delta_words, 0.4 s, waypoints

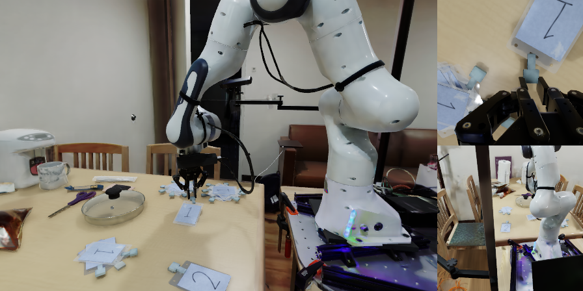R -99 377 776, 3 100 2, -94 3 -33, 20. Camera 417, 0 23 97, 100 -1 0

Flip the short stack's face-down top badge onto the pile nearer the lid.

R right 3 up 41 away 81 tipnear 5 cw 21 tipleft 1 close 20
